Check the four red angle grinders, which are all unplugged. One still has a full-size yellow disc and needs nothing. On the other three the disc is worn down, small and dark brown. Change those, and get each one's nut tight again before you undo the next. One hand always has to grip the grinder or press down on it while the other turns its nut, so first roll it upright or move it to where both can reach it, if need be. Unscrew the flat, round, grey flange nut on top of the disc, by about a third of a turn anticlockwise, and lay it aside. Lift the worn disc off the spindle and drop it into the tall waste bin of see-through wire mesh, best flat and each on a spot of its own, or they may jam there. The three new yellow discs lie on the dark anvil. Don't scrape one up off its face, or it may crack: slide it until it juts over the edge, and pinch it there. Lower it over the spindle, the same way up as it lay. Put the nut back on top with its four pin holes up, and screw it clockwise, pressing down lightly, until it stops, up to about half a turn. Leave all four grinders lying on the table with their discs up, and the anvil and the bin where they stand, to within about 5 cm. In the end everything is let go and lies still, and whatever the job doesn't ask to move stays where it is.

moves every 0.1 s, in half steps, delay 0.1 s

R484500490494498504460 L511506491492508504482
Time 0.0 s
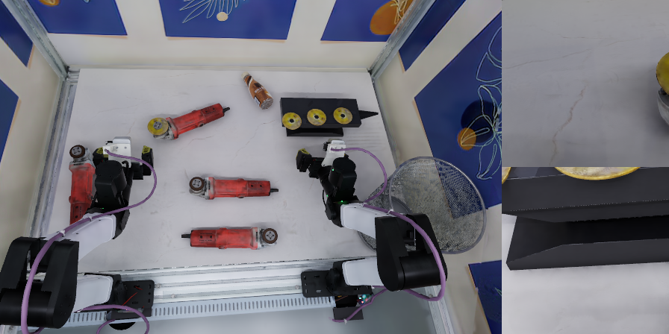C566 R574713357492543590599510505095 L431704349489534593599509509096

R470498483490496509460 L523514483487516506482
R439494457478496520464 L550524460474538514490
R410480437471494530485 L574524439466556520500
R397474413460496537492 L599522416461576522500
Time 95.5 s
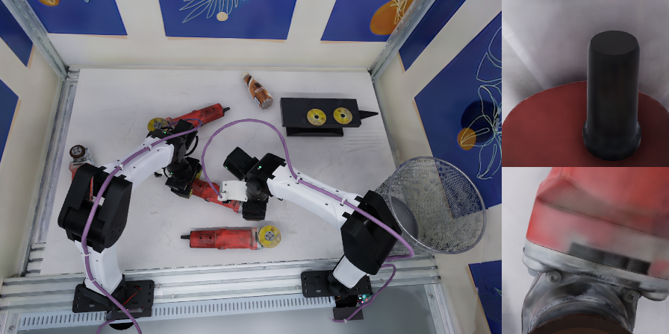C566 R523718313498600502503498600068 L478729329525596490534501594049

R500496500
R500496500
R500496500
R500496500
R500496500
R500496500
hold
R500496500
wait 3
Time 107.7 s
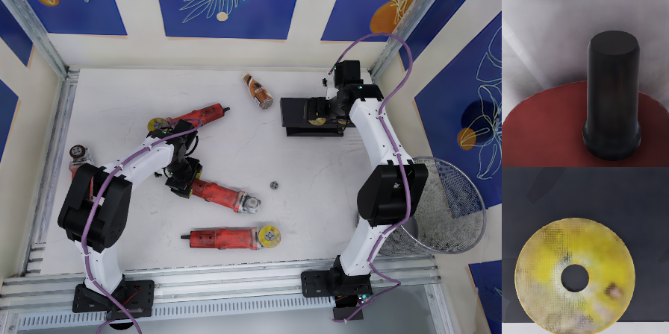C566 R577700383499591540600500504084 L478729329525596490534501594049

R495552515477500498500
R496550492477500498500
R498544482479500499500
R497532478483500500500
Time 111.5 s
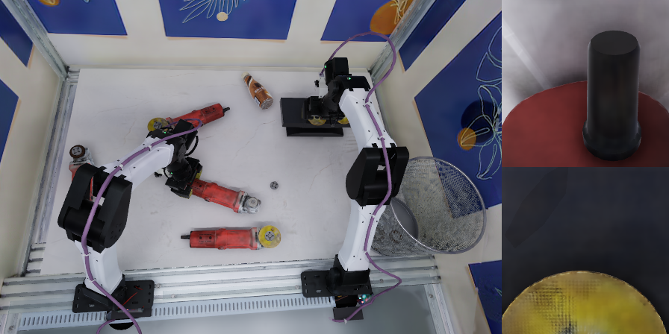C566 R576711387499596529600500504064 L478729329525596490534501594049

R500500483
R500500487
R500500489
R500500489
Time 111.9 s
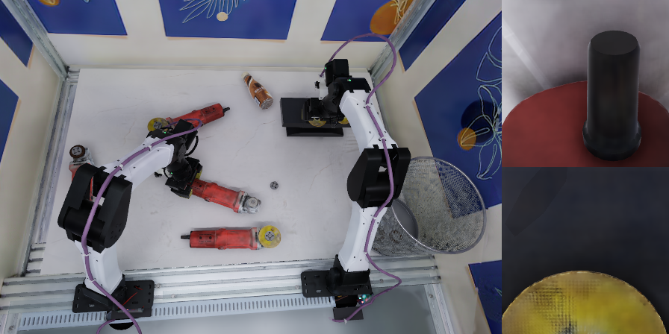C566 R576711386499596529600500504064 L478729329525596490534501594049

R500500489
R500500489
R500500489
R500500489
R500500489
R500500489
R500500489
R500500489
R500502489498500499517
R500500489498500499517
R500500489498500499512
R500500494
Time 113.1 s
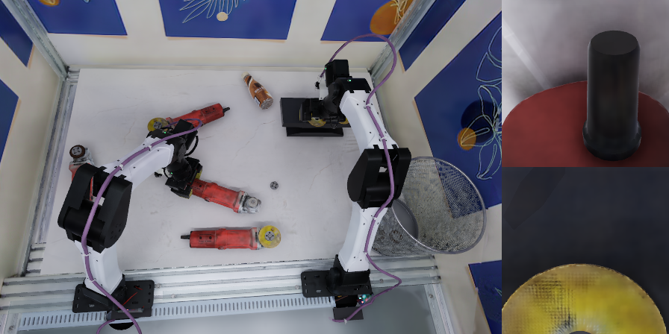C566 R576711385499596529600500503079 L478729329525596490534501594049

R500500494
R500500494
R500498494
R499496496
R499488496502500501500
R499482496
R499468496506500500500
R499456497510500501500
R498436518525500502500
R495416545537500504500
R493388574561512508500
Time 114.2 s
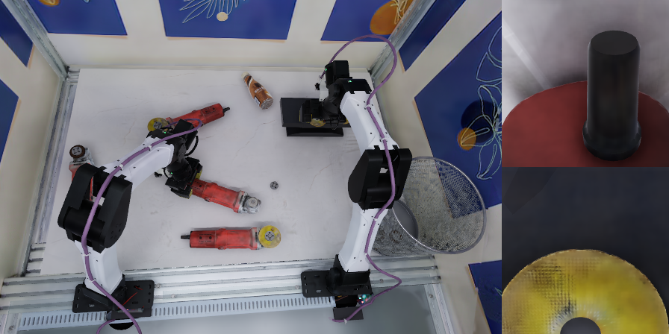C566 R576711383499596528600500503080 L478729329525596490534501594049

R491360599584522514500
R491340588603542527500
R494320578614556537500
R497318558618566550500
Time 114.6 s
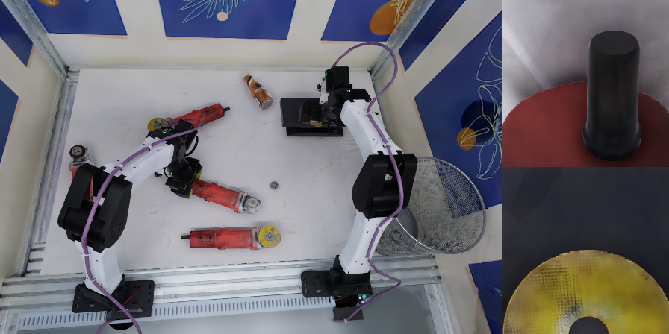C566 R575710383499590544599506491080 L478729329525596490534501594049

R501316553623572560500
R503332541621570572500
R505342534619566579500
R506352525614562586500
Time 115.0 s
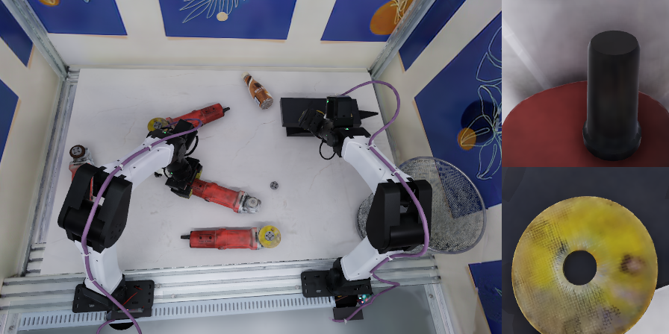C566 R575710375499573568587534465080 L478729329525596490534501594049

R507354522614558593500
R504356518609552599500
R506360515607546605500
R506362515602542609500
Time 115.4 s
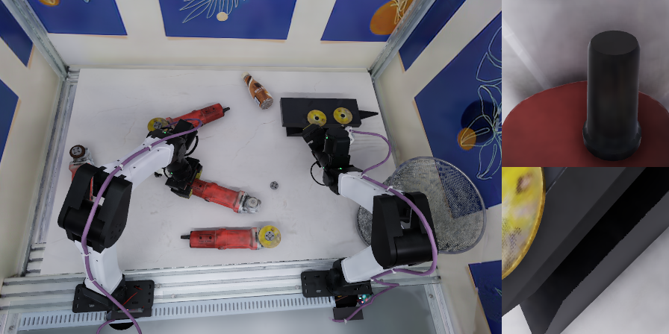C566 R575717367499556583557568454080 L478729329525596490534501594049

R507368517597536610500
R506374525585528597500
R505382527576520581500
R502364537570512556500
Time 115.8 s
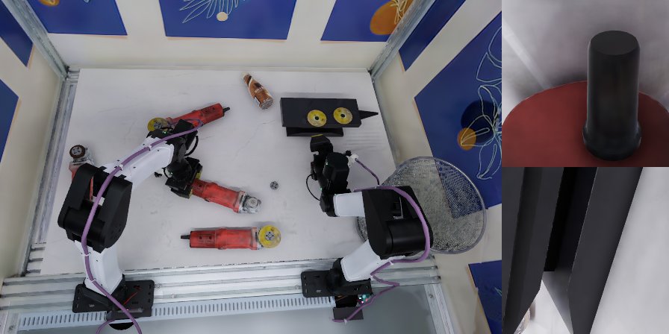C566 R575720363497541591516590460080 L478729329525596490534501594049

R502356543563506537500
R505360542558504522500
R507374536552502516500
R505382534547502510500
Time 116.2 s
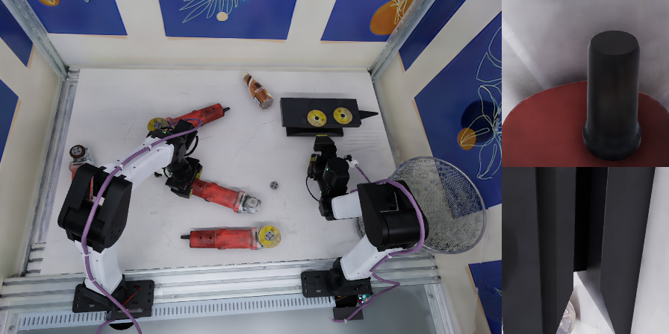C566 R575716364496533594504594467080 L478729329525596490534501594049

R506386532545502509500
R505394529542502506500
R502402526539500505500
R500410523535500504500
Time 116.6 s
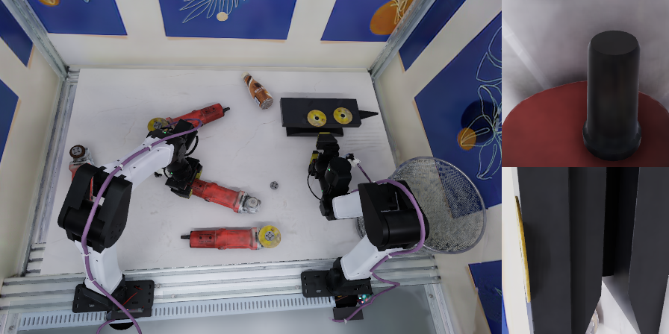C566 R576712366496527596502596473080 L478729329525596490534501594049

R497422520530500504500
R499440515525500502500
R499464508515500501500
R499484502506500500500
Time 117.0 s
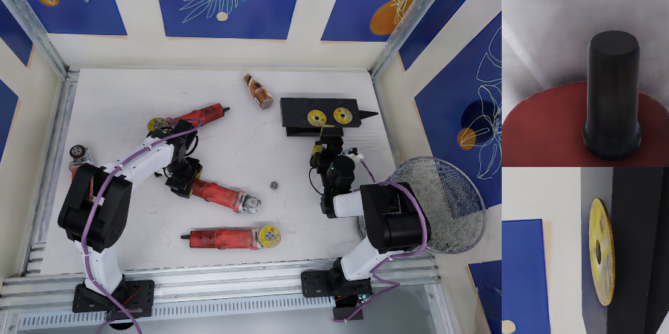C566 R576704368496516599500599484080 L478729329525596490534501594049

R500494500
hold
hold
hold
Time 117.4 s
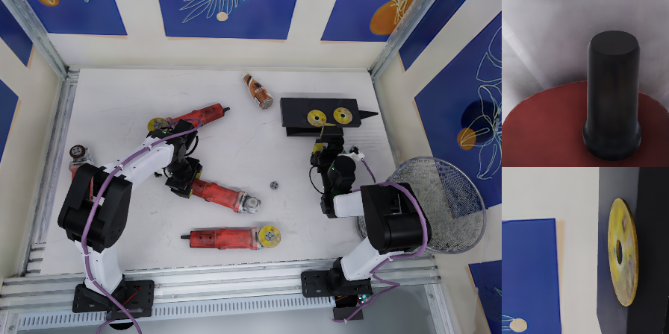C566 R576702369496513599500599487080 L478729329525596490534501594049

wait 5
R500504500
R500504500
hold
R500500500
hold
hold
hold
R500506500
R500504500
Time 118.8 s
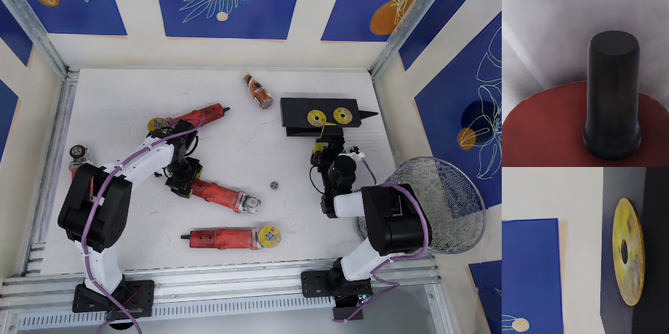C566 R576702369496513599500599487080 L478729329525596490534501594049

hold
hold
hold
hold
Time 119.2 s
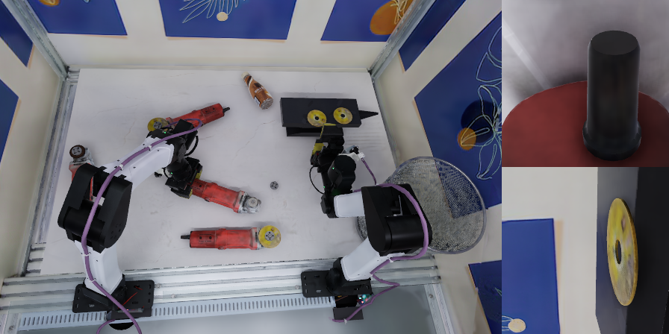C566 R576702369496514599500599486080 L478729329525596490534501594049

R501506504
R499514508
R500532519494500500500
R499552527490500499500
R500562532488500498500
R500562530488502498500
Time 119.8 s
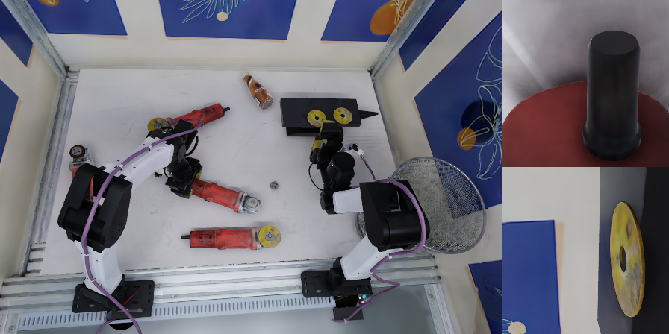C566 R575704373496515599500599485080 L478729329525596490534501594049

R501544528492502499500
R501526528496502499500
R502522526498502499500
R502526524498502499500
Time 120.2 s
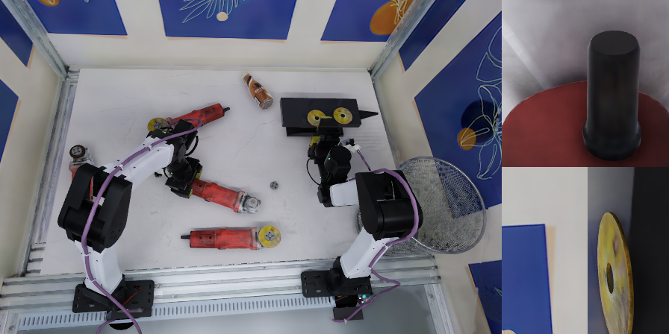C566 R575705377496514599500599486080 L478729329525596490534501594049

R502534518
R504532512
R504530506
R505534504494502500500
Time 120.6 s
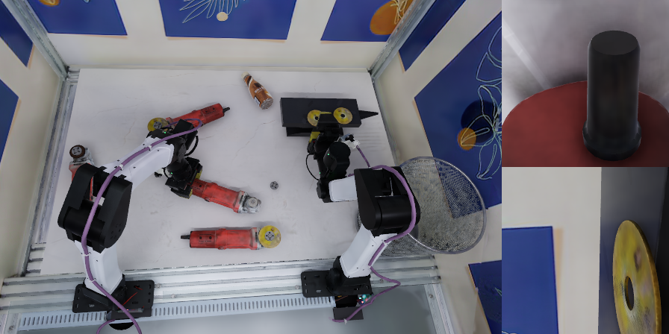C566 R575703380496512599500599488080 L478729329525596490534501594049

R504536499492502499480
R504538499492502499480
R504538499492502499489
R504538499492502499500
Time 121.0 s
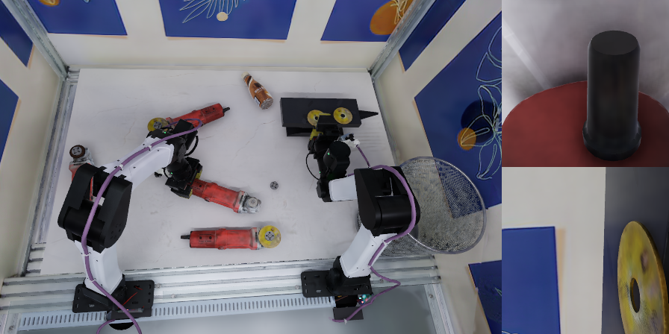C566 R575704380496513599500599487061 L478729329525596490534501594049

R504530499494500498500
R504514499
hold
hold
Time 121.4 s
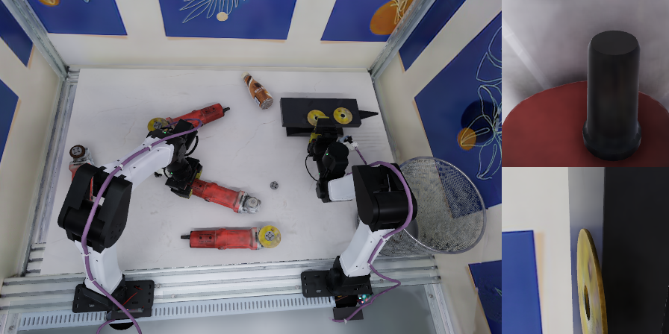C566 R576708380497516599500599484061 L478729329525596490534501594049

hold
hold
hold
hold
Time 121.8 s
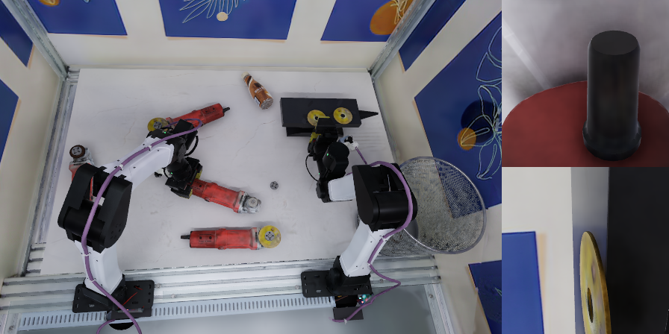C566 R576708380497516599500599484061 L478729329525596490534501594049

hold
hold
hold
hold
R498504499498500499495
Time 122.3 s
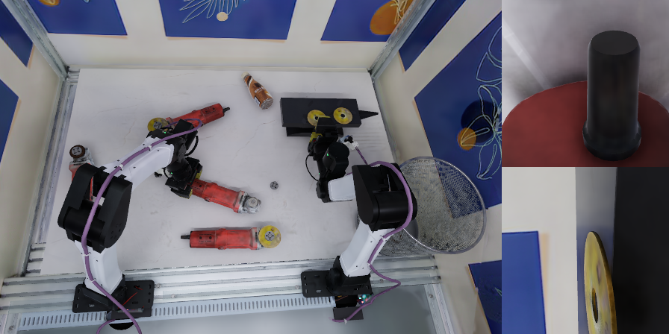C566 R576708380497515599501599485061 L478729329525596490534501594049

R498504499500500500495
R498504499499500502490
R501502498500500500490
R501498498500500500490
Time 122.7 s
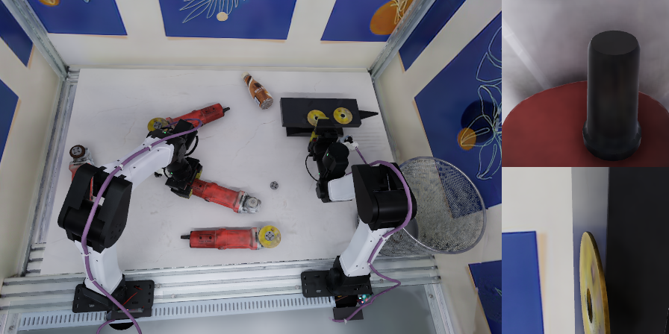C566 R575708380497515599501599485048 L478729329525596490534501594049

R498498499500500500490
R498498499500500500490
R501498498500500500490
R503498499500502500490
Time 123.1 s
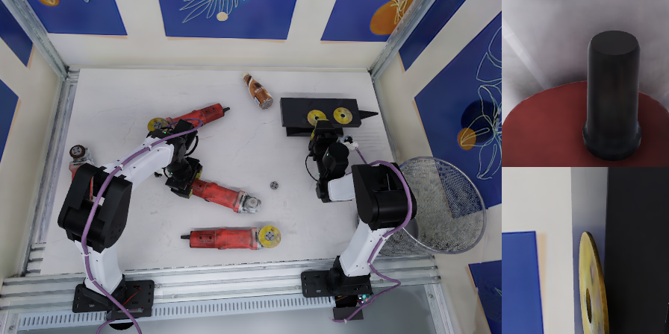C566 R575708380497515599501599485035 L478729329525596490534501594049

R501498498500500500490
R500498500500500500490
R503498499500500500490
R501498498500500500490
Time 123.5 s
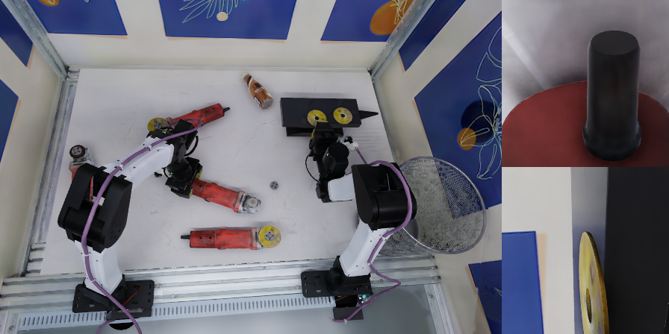C566 R575708380497515599501599485018 L478729329525596490534501594049

R500498500500500500491
R498498499500500500493
R500498500500500500495
R501498498500500500495
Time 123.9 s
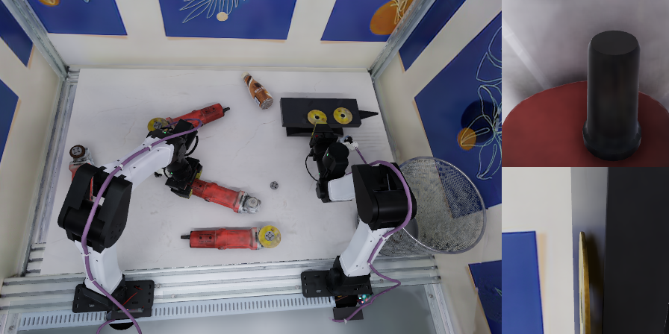C566 R575708380497515599501599485004 L478729329525596490534501594049

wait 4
R499500496
R500500494
R500498487
R501498484
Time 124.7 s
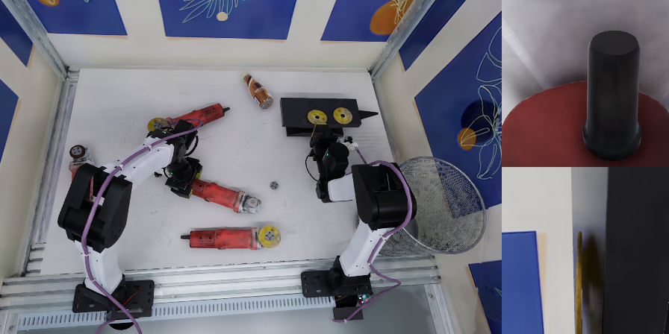C566 R576708380497515599501599485001 L478729329525596490534501594049

R502490482
R502480482502500501500
R492462480506496502500
R484448480509490503500
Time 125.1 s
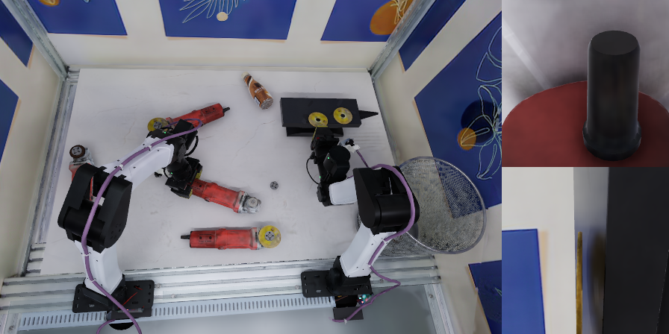C566 R576706377497515599501599485001 L478729329525596490534501594049

R456450462509474505500
R429458443506456508500
R404476418502438505500
R384484402501426503500
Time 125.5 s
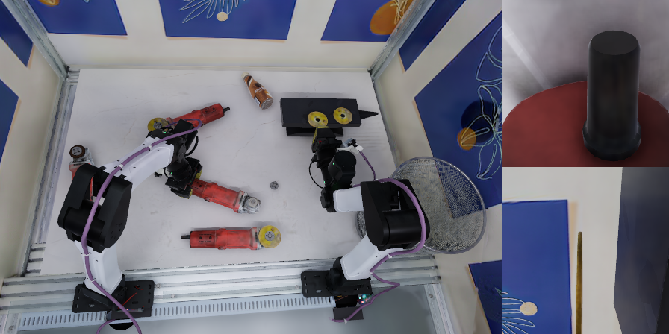C566 R570698369482510598500600490001 L478729329525596490534501594049

R377496385503418497500
R376500374507414492500
R383504366511412487500
R387502363517412487500
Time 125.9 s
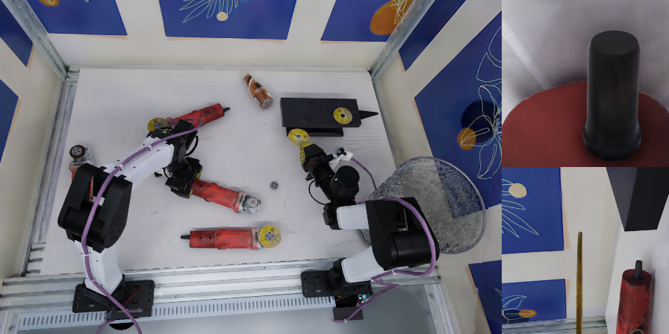C566 R555701351448513584506599489001 L478729329525596490534501594049

R390500360521410488500
R394504355521410488500
R401504358520412492500
R409504358517414495500
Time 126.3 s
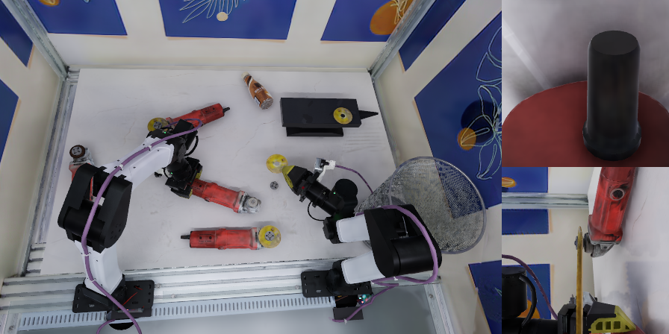C566 R540704331419513557514599498001 L478729329525596490534501594049

R428508384511428498500
R446512405504442499500
R464518434498462499500
R476524454492474497500
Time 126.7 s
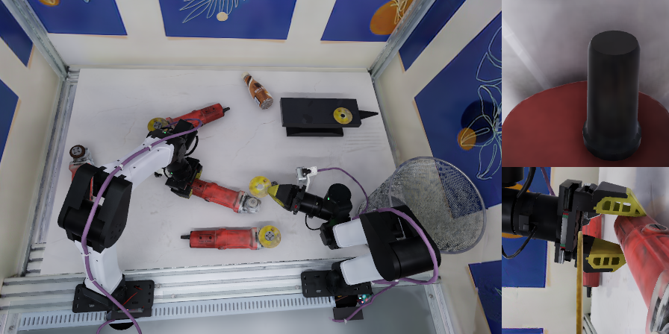C566 R531704317406511531514599507001 L478729329525596490534501594049

R483528469491484497500
R489526477491488497500
R491524482488490498500
R493520485490492499500
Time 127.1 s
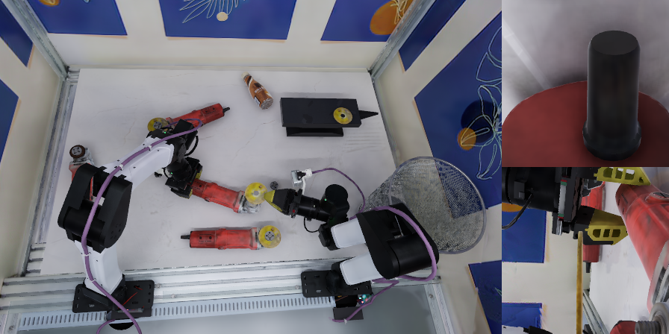C566 R529705315404512527514599507001 L478729329525596490534501594049

R494518487490492499500
R494518487492494499500
R494516487492494499500
R495512490494496498500
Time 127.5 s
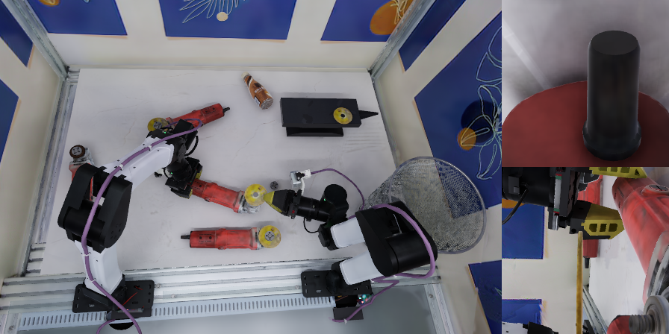C566 R529706314404513525514599505001 L478729329525596490534501594049

R498504495
R499502497
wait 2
R501504498498498499500
R501506498
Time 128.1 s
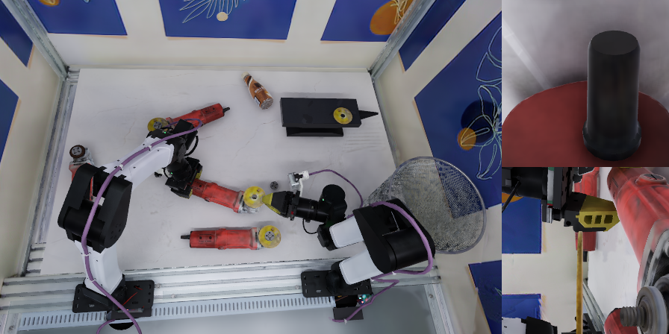C566 R528707313404513523515599504001 L478729329525596490534501594049

R499510496494498498500
R499514496492498497500
R499520496489498496500
R499522496489498496500
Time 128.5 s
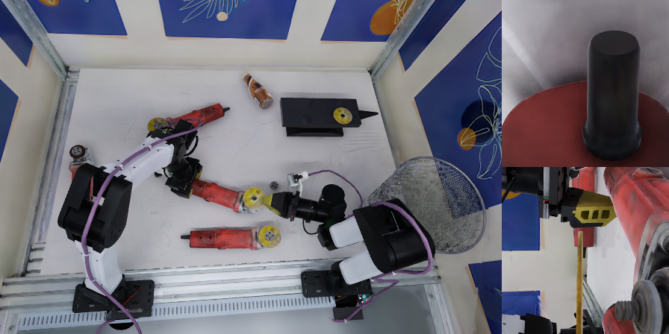C566 R528708312403514522515599502001 L478729329525596490534501594049

R499526497487500495500
R498528499487500495500
R500526500489500496500
R501522503491502497500
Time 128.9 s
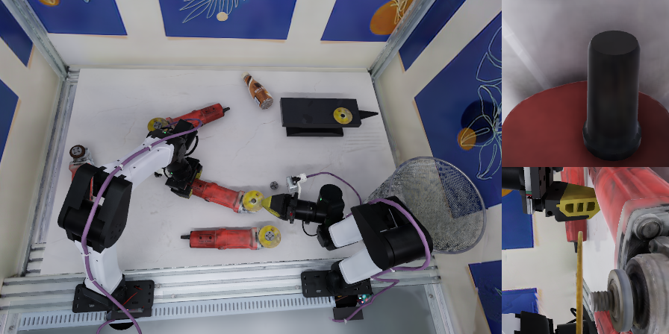C566 R528711311404517520517599497001 L478729329525596490534501594049

R502516505494502498500
R502512505
R502512505
R502510505494502498500
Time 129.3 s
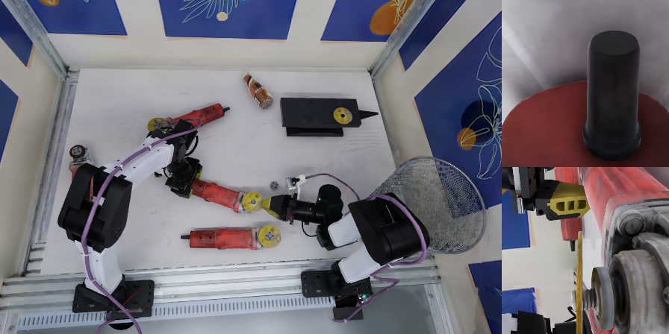C566 R528713311404518520517598496001 L478729329525596490534501594049

R502508505
R502508505
R502508505494502498500
R502508505
R502508505
R501506504
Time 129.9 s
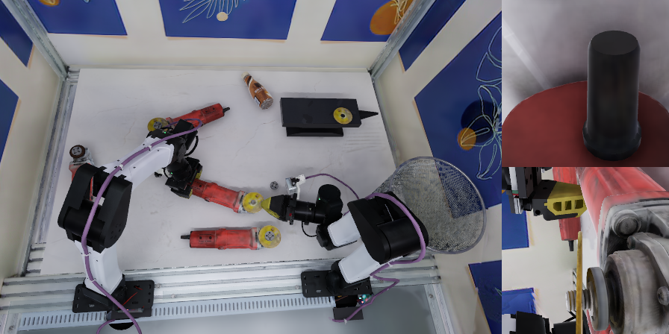C566 R528714311404519519518598495001 L478729329525596490534501594049

R499504502
hold
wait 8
R501502503498502499521
R501502503497502501521
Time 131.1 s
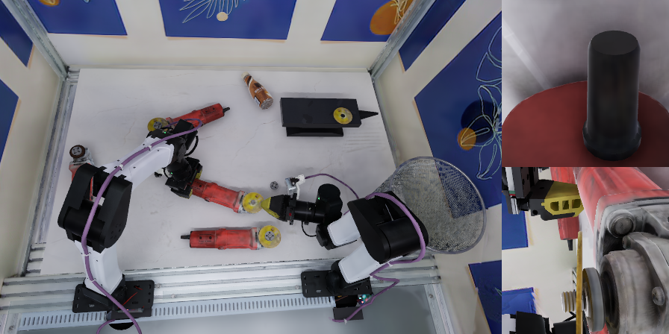C566 R528714311404520519518598493007 L478729329525596490534501594049

R506496502499504502514
R509486503505506504500
R521480501509508503500
R533480497509512503500
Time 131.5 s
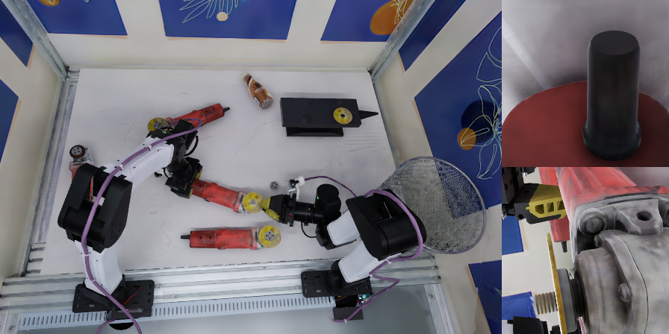C566 R529717311405522520519597487021 L478729329525596490534501594049

R537472492511512504500
R532462488516508503500
R517456500530502498500
R508458507541500493500
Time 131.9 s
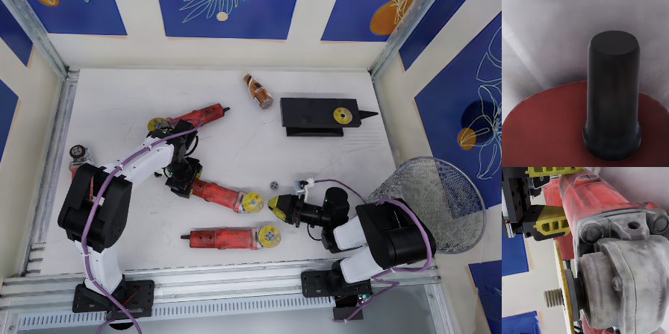C566 R535713312407521529518598489021 L478729329525596490534501594049

R497484533552496472500
R491506563563498454500
R488522589573492430527
R489536592576484414527
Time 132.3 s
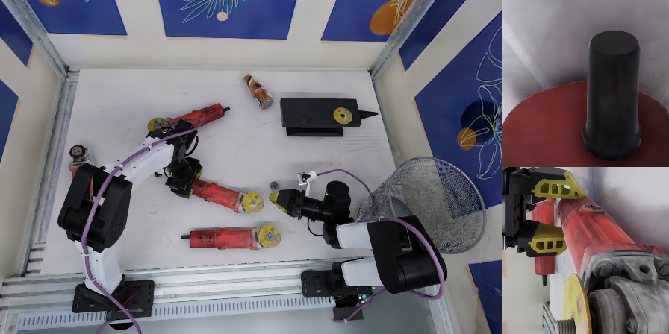C566 R534713319410528533531595507027 L478729329525596490534501594049

R500546580573474400514
R512552570569464393500
R521558550559452385500
R530560536550442382500
